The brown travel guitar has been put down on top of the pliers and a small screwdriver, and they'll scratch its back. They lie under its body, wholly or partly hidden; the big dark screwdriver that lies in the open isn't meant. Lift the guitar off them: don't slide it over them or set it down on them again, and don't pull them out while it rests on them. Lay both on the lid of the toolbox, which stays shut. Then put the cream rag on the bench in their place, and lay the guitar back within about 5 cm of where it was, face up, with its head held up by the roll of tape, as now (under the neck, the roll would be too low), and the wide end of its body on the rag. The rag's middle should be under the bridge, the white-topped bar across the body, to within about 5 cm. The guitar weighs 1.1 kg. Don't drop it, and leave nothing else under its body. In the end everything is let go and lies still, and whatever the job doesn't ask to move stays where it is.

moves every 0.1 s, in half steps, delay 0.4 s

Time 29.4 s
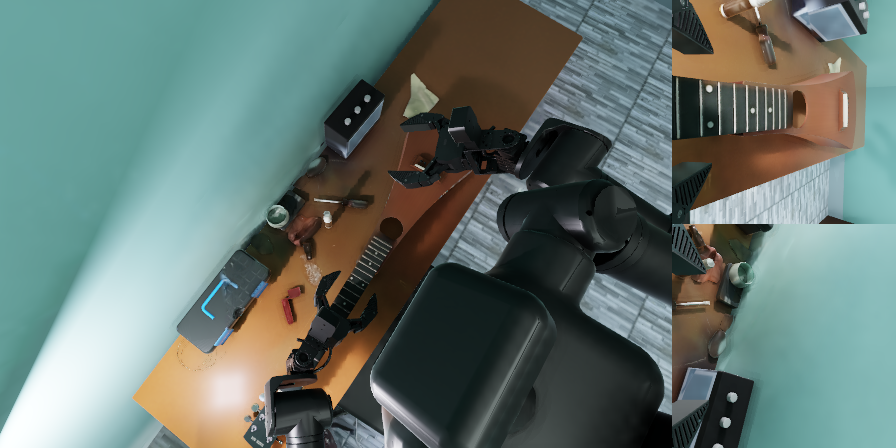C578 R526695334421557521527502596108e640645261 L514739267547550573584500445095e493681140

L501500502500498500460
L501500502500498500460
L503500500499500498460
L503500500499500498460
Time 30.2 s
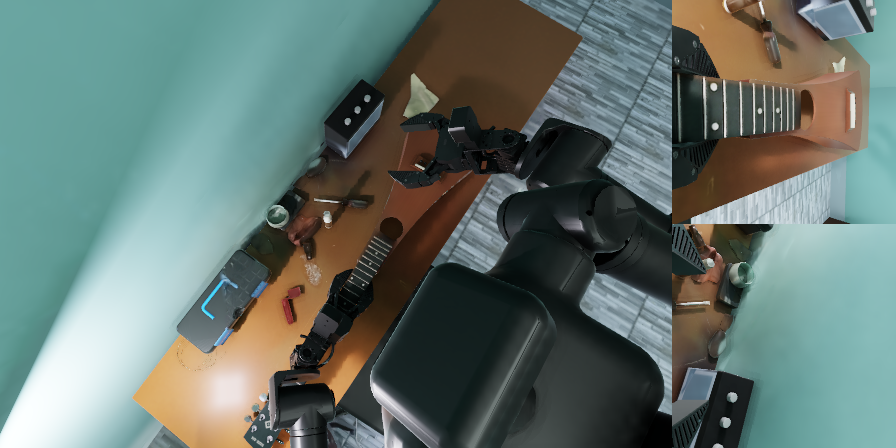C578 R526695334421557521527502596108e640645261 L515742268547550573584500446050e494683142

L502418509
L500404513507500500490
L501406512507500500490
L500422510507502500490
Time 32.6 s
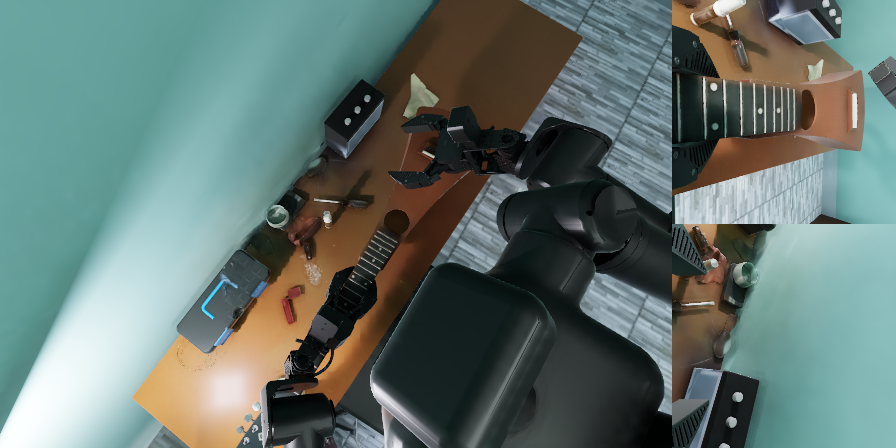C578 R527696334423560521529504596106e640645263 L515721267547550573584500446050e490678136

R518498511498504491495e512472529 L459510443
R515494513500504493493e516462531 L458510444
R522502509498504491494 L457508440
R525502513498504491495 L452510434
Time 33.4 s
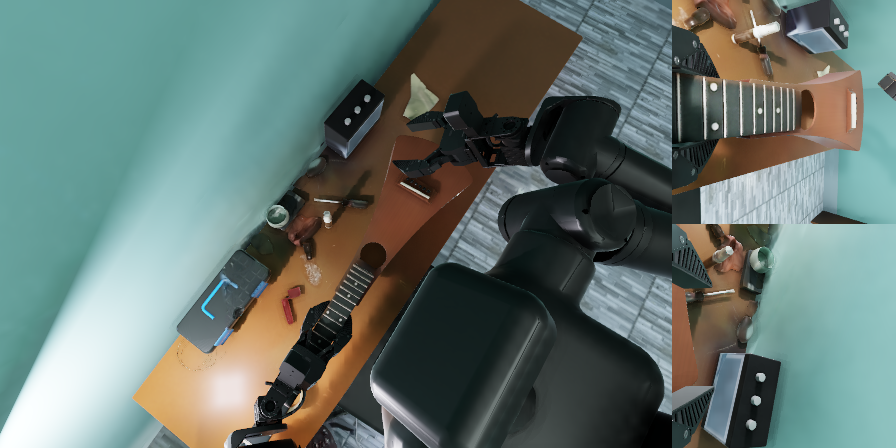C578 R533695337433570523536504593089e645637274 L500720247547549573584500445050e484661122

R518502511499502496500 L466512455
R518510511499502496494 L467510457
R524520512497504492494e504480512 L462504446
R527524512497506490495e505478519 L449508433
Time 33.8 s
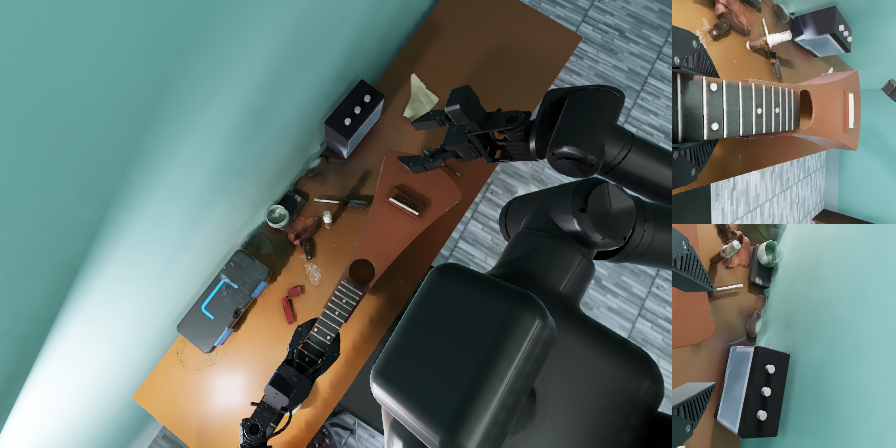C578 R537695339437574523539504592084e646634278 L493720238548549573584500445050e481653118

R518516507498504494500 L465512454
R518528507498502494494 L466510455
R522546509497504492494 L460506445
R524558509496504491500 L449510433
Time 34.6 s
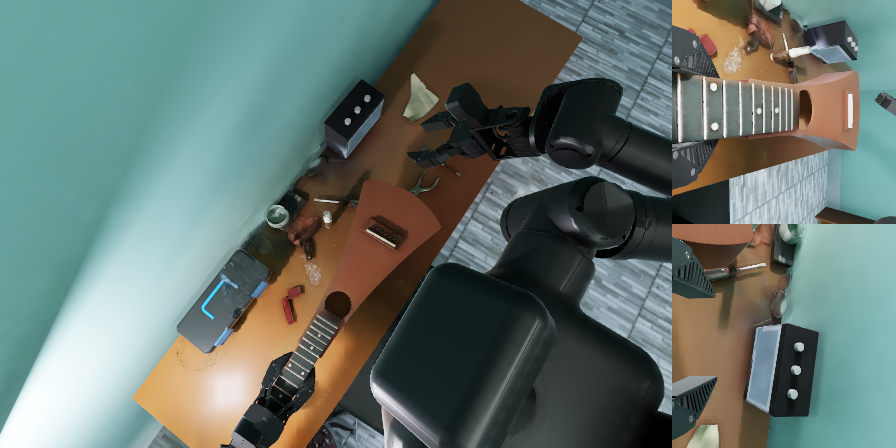C578 R545705344445580525544502590074e646631281 L480720219547548573584500446050e474638116

R511546502496502495500e499500518 L466512455
R513548500496502495494 L468508459
R516562505497504492494 L461502452
R518570504494506492495 L453506445
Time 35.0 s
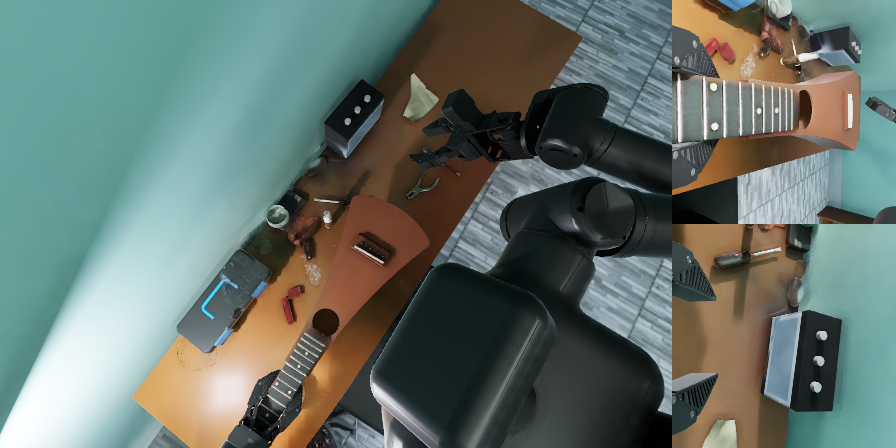C578 R548714346450583525546502589069e646633284 L473720210548548573584500446050e470634116

R507542502 L468508464
R505534504498502497494 L474506472
R505536504499502496494 L477504473
R505536504498504494500 L474506472
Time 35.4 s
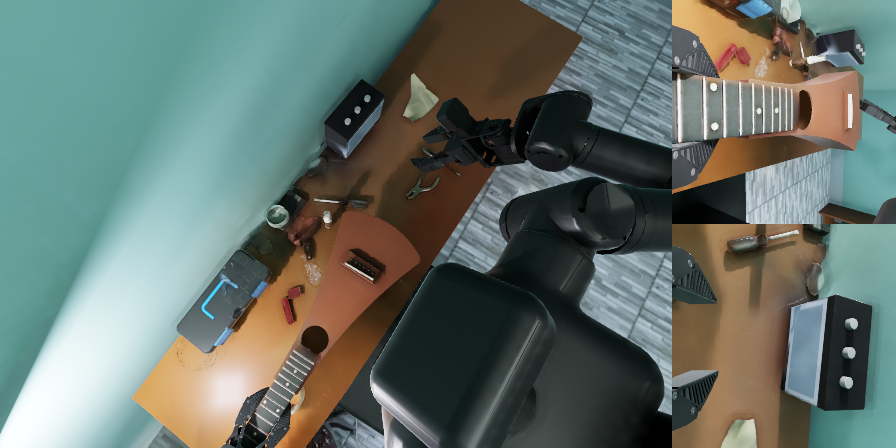C578 R552726347454586524549502587064e645635288 L467721201548549573584500445050e470633116

R504530502 L476504478
R502522503498502497500 L481504482
R503516500 L483504485
R500512503500500497495 L486504485
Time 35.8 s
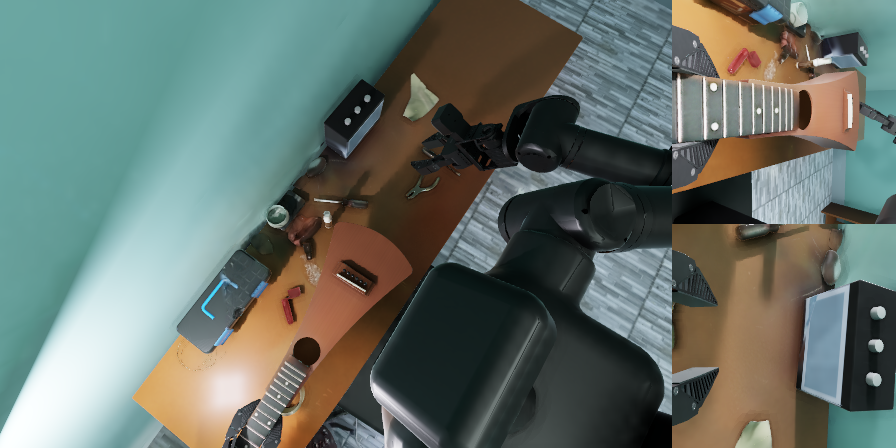C578 R554733347458587524551501586058e643638290 L463721195548549573584500445050e472635116

R501514502499502496495 L486504485
R501512502 L486504485
R498510501498502497500 L485504487
R501512502496502495500 L485504487
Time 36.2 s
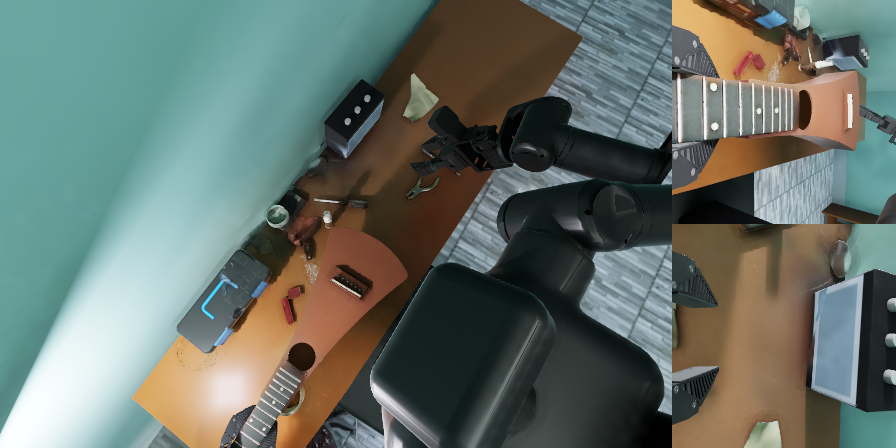C578 R554737348460589523552501585057e642641292 L461721193548549573584500445050e473637115

R498510501 L485504487
R498506501 L489504488
L490502493
L494502495
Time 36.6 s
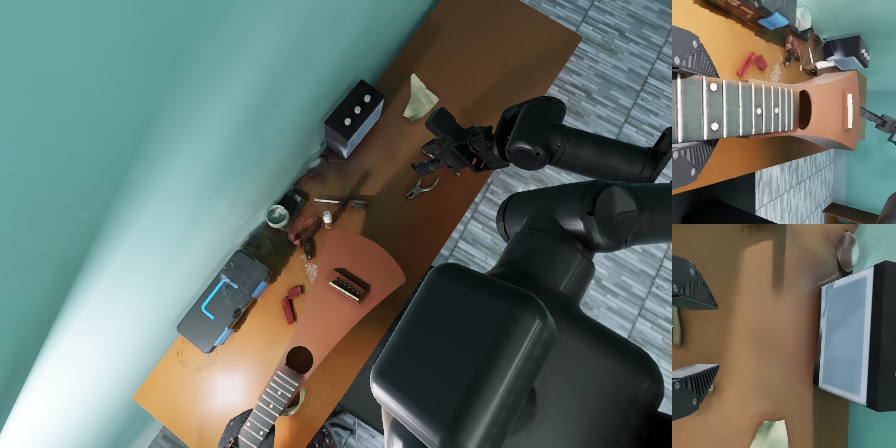C578 R555740348463590523553501585053e641642293 L460721191548549573584500445050e473638115

L494504495
L494504495
L492502496
L494504495
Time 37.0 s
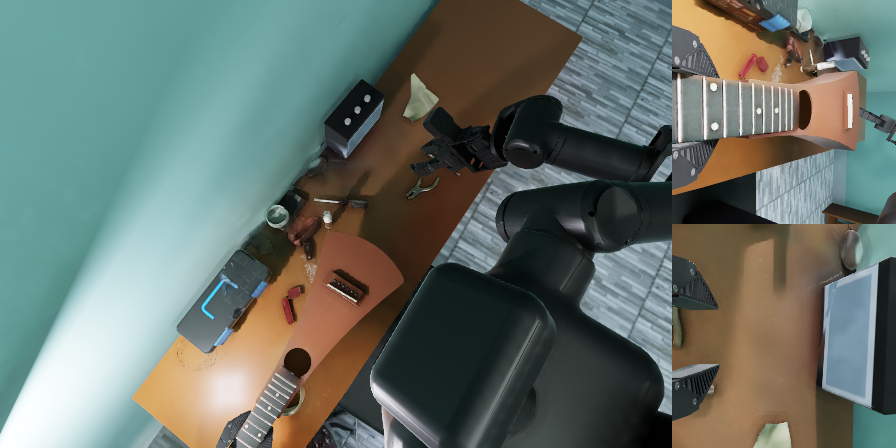C578 R555741348464591522553501585053e641643295 L459721190547549573584500445050e474638115

L496504495
L498502497
hold
hold
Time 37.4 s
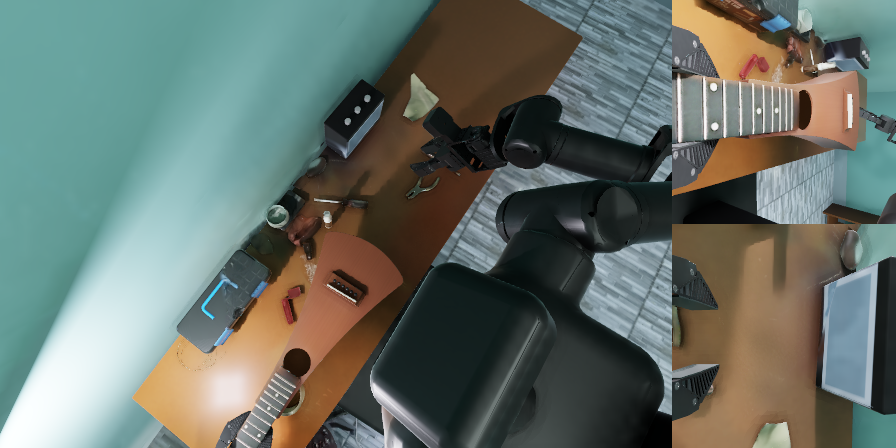C578 R555741348464590522553501585053e641643295 L459721190547549573584500445050e474638115

hold
hold
R521506511503506500500
R543514523505510504500
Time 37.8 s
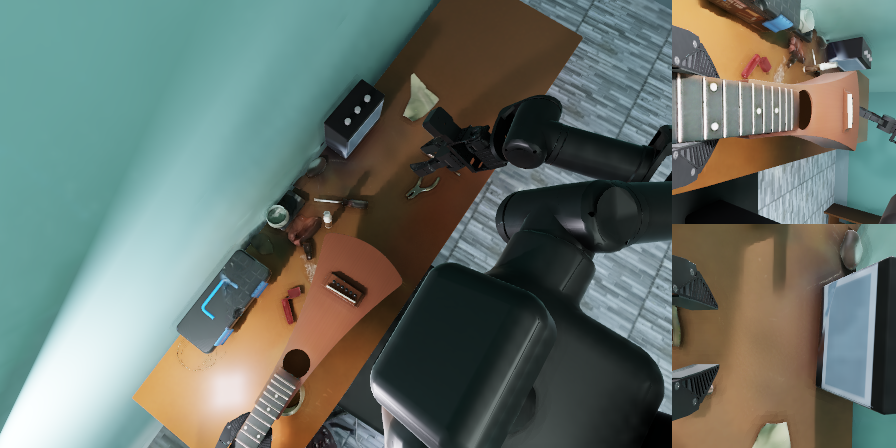C578 R555741348464590522553501585053e641643294 L459721189547550573584500446050e473638115

R555520523504510505500
R551520517501508504500
R542516513500506503500
R534512509501506502500
R526510508
R519508505498504501500
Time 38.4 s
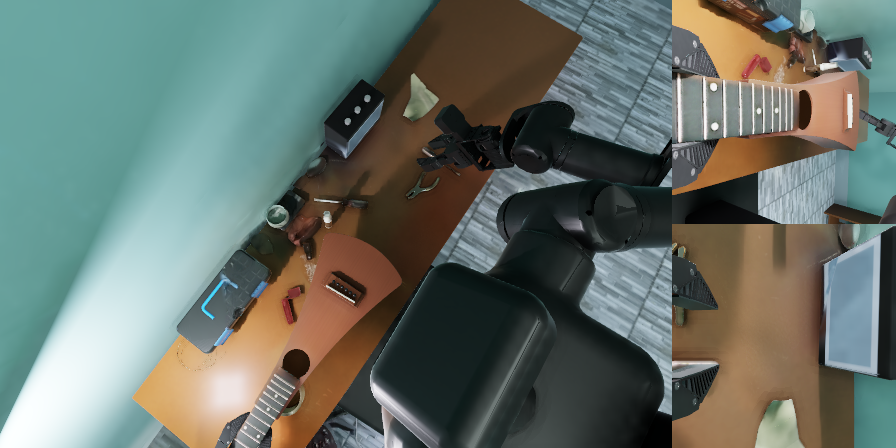C578 R561743353462588527557500582053e642642290 L458721189547550573584500446050e473638115

R516506505
R516504505501502502500
R515504506
R517506502500504500500
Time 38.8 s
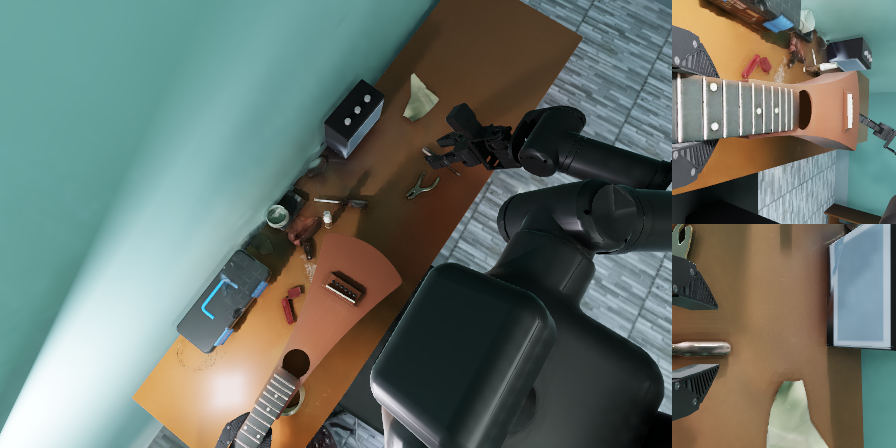C578 R566745355461587529560500580053e643640287 L458721189547550573584500446050e473638115

R514506502
R511504502
R507502500
R504502499
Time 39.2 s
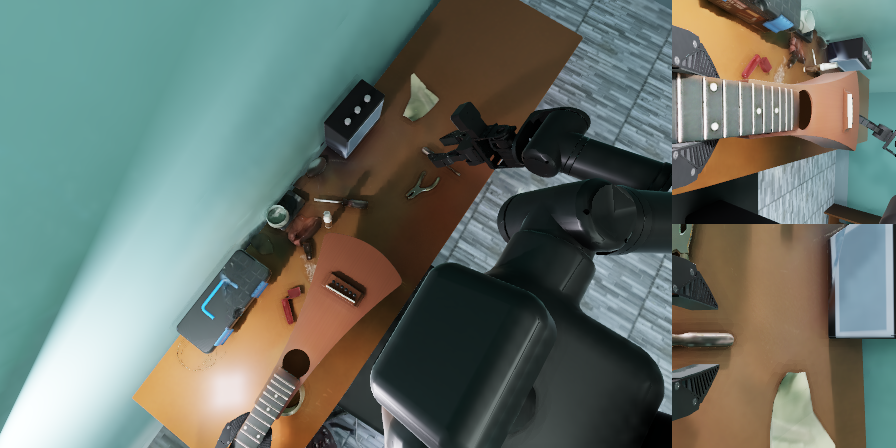C578 R569746357461587530561500579053e643640286 L458721189547550573584500446050e473638115

R504502499
R503500498
hold
hold
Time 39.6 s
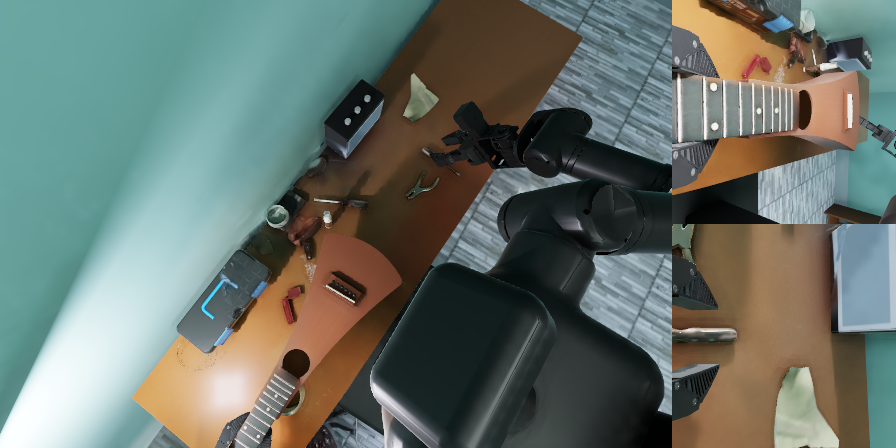C578 R570746357461587531562500579053e643640286 L458721189547550573584500446050e473638115

hold
hold
hold
R499524498501500502495
R496548498501500502495
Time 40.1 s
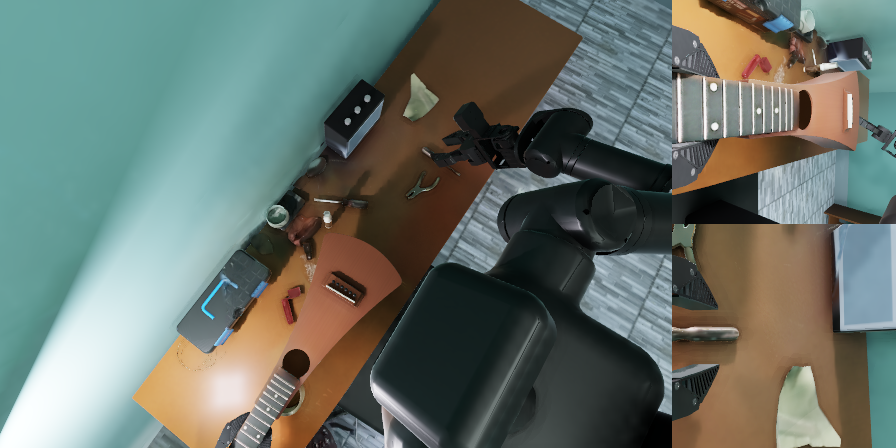C578 R571746357461587530562500579053e643641286 L458721189547550573584500446050e473638115

R495558494498502501492
R492552496498500501494
R493530500500500500460
R496510501500500500460
R497500502500500500464
R498502497500500500482
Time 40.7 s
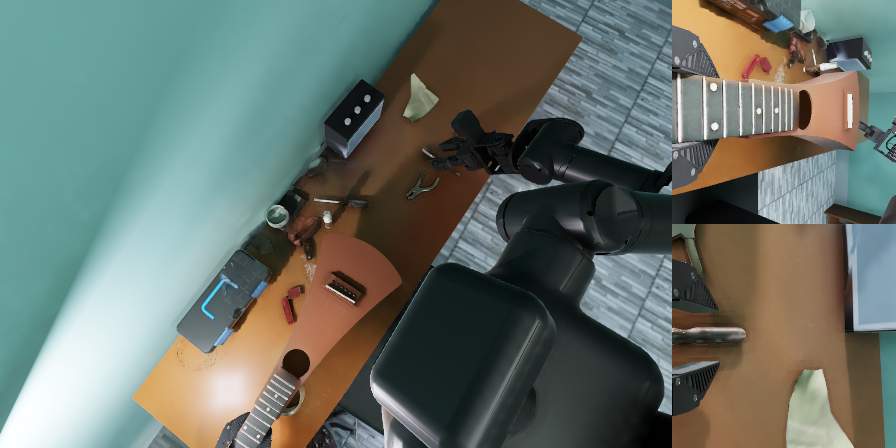C578 R571755357461587531562500578047e642644286 L458721189547550573584500446050e473638115

R499502498500500500482
R499502498500500500482
R496484498
R493466498
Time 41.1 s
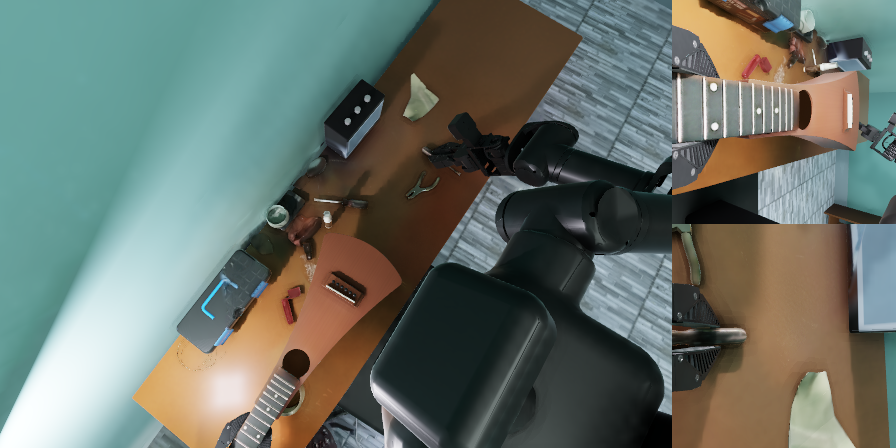C578 R570757357461586531562500578019e641646286 L458721189547550573584500446050e473638115

R491448502
R492444503
R498464504
R502484506
R504496502
R501498502
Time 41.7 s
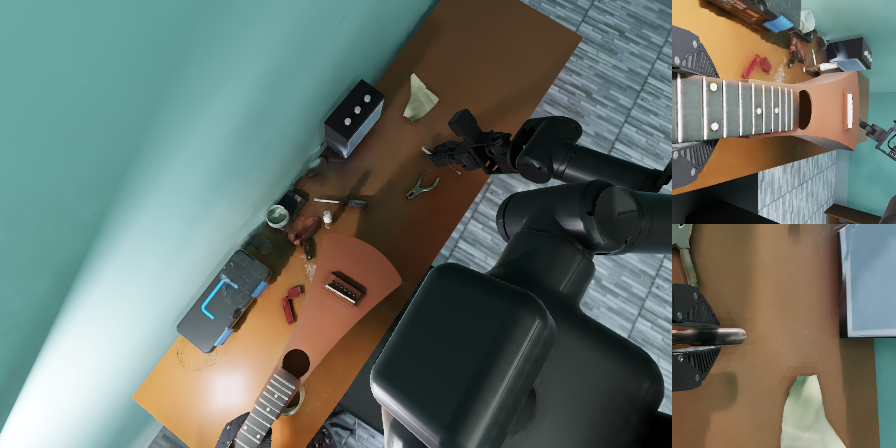C578 R568750356461587531562501578019e642644286 L458721189547550573584500446050e473638115

hold
R501498504
hold
hold
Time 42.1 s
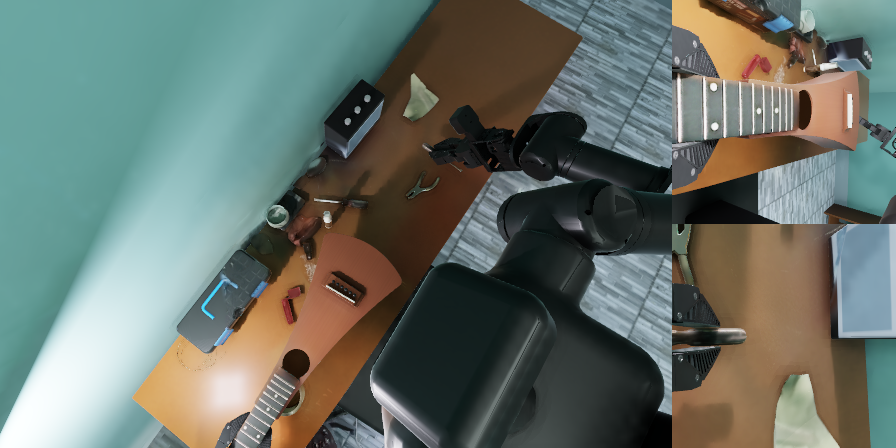C578 R568747356461587531562500578019e643642286 L458721189547550573584500446050e473638115

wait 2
R477484490500494500490
R453468481500490500490
R423450468498484501490
R413442461500480503490
R404436460502478503490
R404438457501478502490
R400436458501478502490
R403434461502480503490
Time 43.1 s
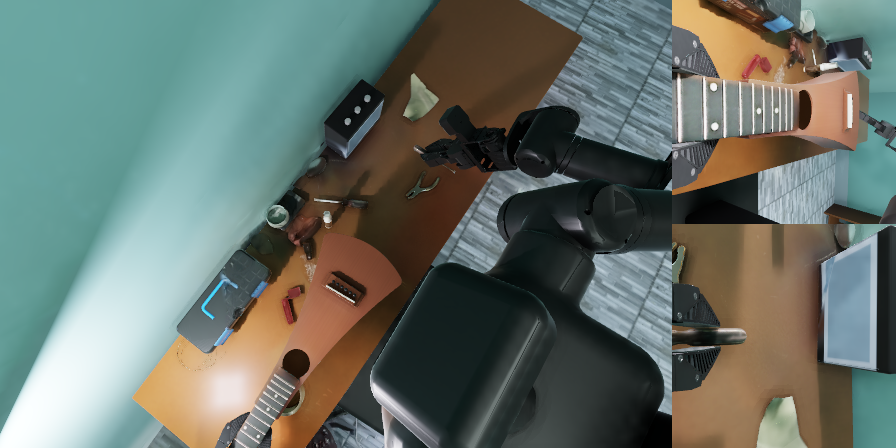C578 R558741351459587527556501583019e643641289 L458721189547550573584500446050e473638115

R401434462501480504490
R403434461501478504490
R399432464504478505490
R401434462502478503490
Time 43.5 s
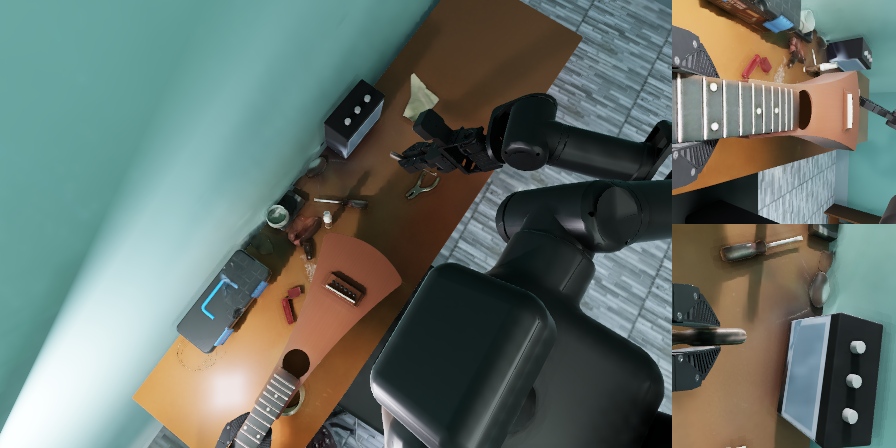C578 R541729342455587521544501590019e640643297 L458721189547550573584500446050e473638115

R401436460502478503490
R402438464502480503490e414492608
R415452464501482502490e420476596
R427462470502484503490
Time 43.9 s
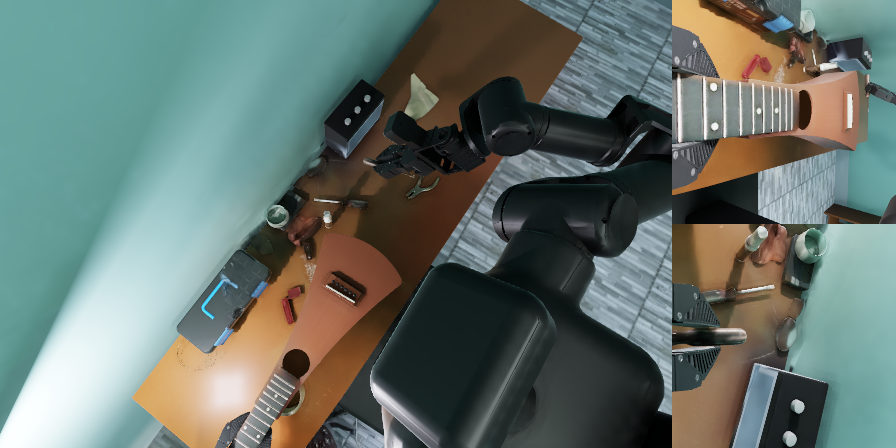C578 R523717334452586515532502595019e631649312 L458721189547550573584500446050e473638115

R435468471501486502490
R461480482502490499490
R461486485503490500490
R447486470500488500490
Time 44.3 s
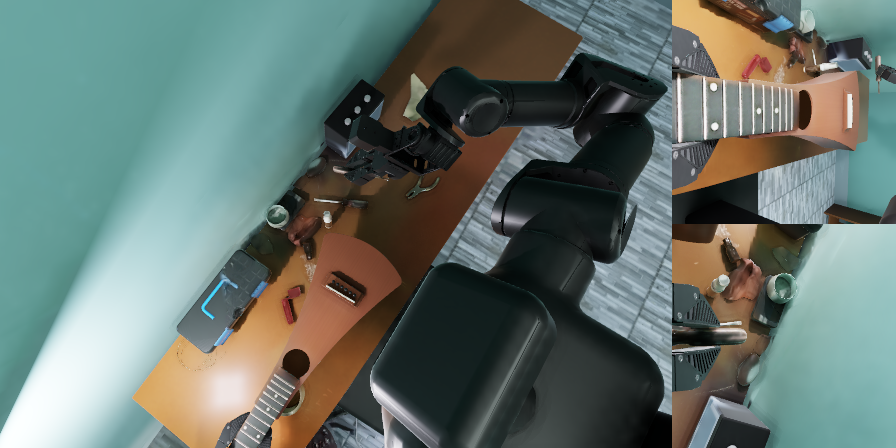C578 R505706326449585509520502598019e616647331 L458721189547550573584500446050e473638115

R437482467503486500490e420506533
R455484484503490500490e445524514
R447488473500488503490
R440496468501486502490
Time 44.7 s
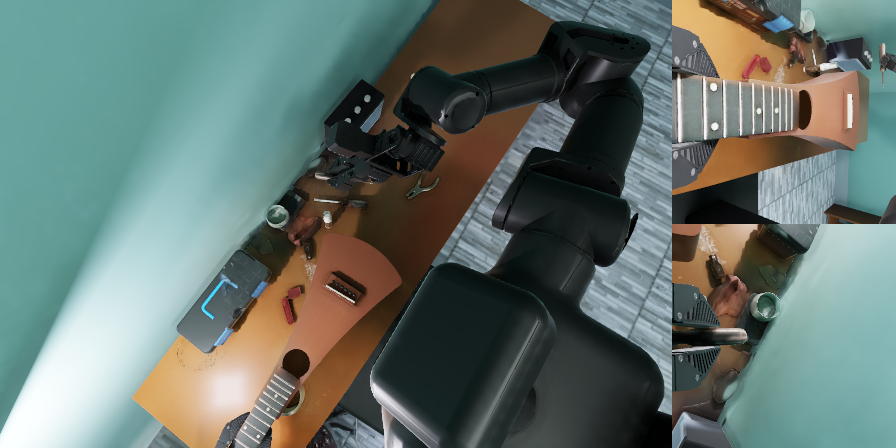C578 R496702320448585505513502599019e605640341 L458721189547550573584500446050e473638115

R431496452498484504490
R453494471500490503490
R458502472501490502490
R453510461500488500490
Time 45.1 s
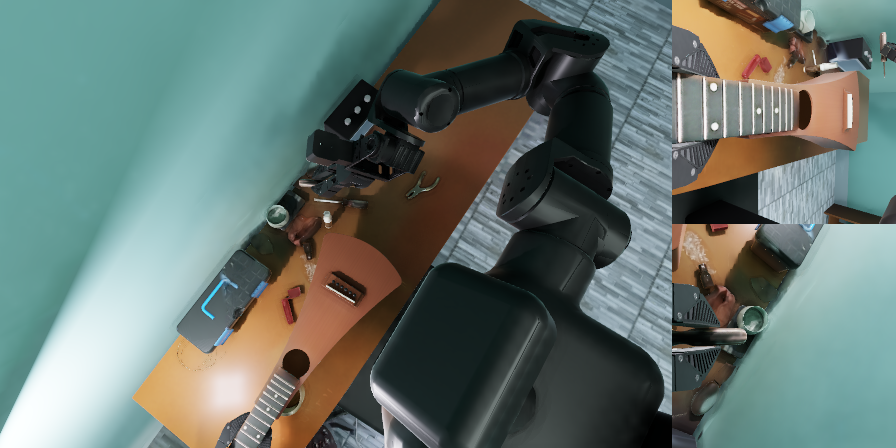C578 R486701316448586502505500600019e592644345 L458721189547550573584500446050e473638115

R443512448498486501490
R462506466498492501490
R465508467500492500490
R458516459501490502490
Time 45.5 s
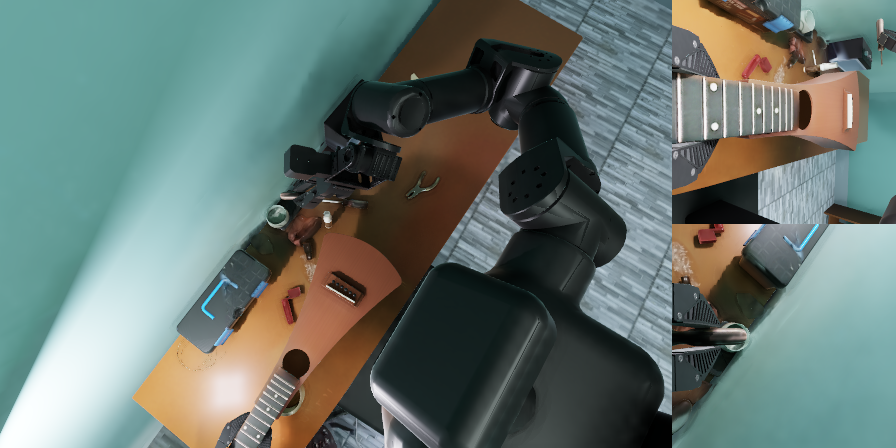C578 R476701309447585498497500600019e579653343 L458721189547550573584500446050e473638115

R449518443498488501490
R468512461500492500490
R468514464500492500490
R462520456500490500490
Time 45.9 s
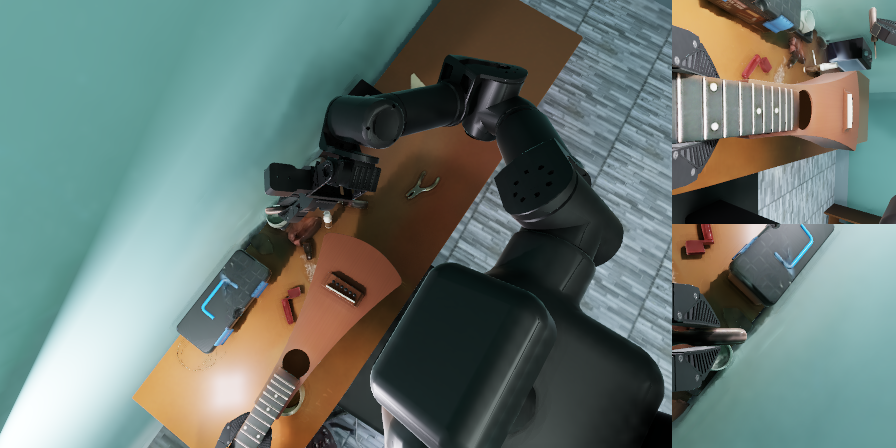C578 R468704301447585494490500600019e569659340 L458721189547550573584500446050e473638115

R455524441500488500490
R471514462500492500490e466498491
R471516462500492500490e467494493
R463520461503490500490
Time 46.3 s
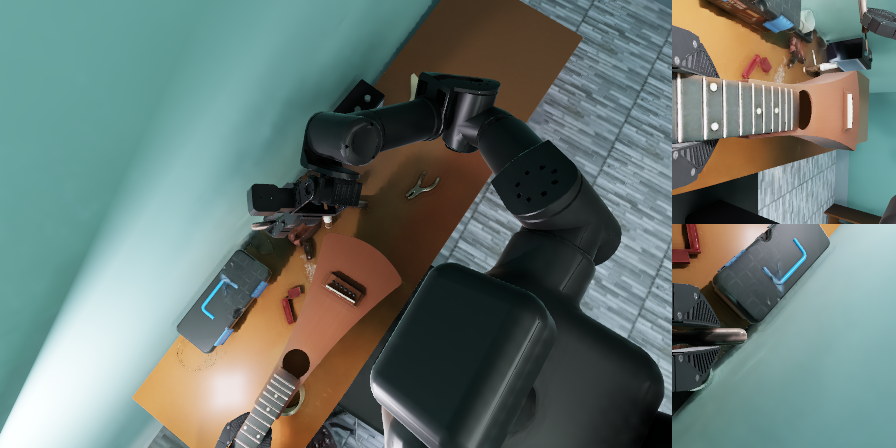C578 R460707293447584491484500599019e560663336 L458721189547550573584500446050e473638115

R456526443500488500490
R473516461500492500490
R472516463500492500490
R462520456500488500490
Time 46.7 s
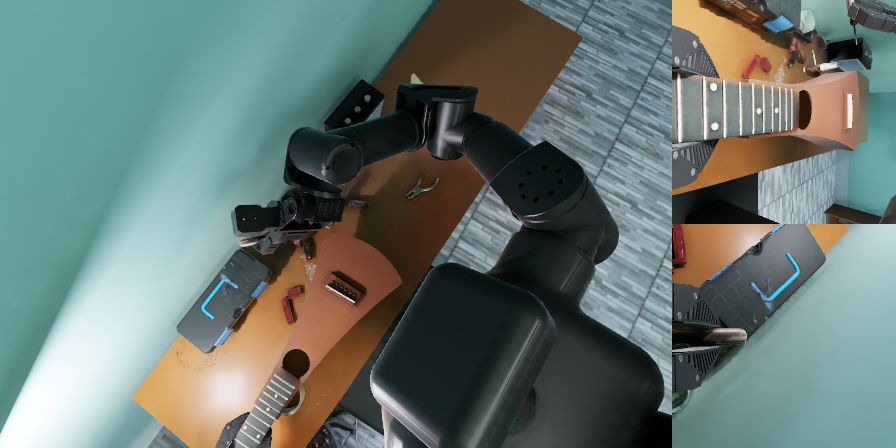C578 R453711285447584488478500598019e551664332 L458721189547550573584500446050e473638115

R456524443500486500490
R473516465500492500490
R476524468500492500490
R470534467502490499490e469490486
